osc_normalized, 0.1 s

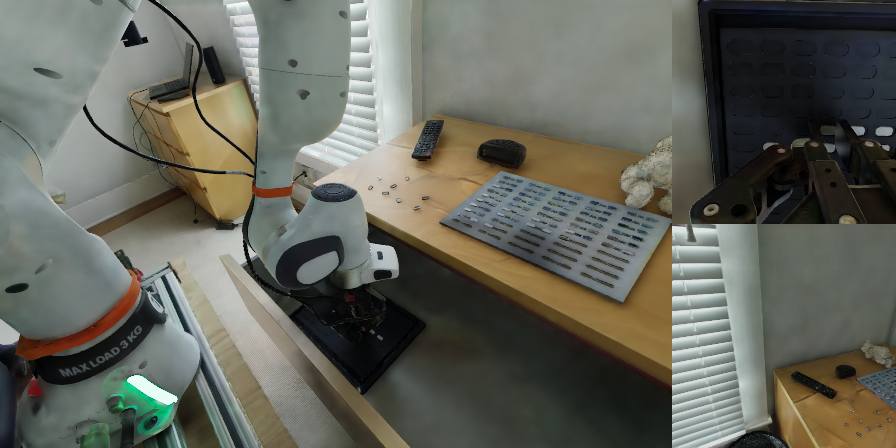R 339 -38 -200, -1 -1 -100, -11 99 -1, 17. Camera 121 -403 407, 40 69 -60, 79 -60 -16

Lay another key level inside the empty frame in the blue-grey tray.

[0.000, 0.000, 0.000, 0.000, 0.000, 0.000, 0.61]
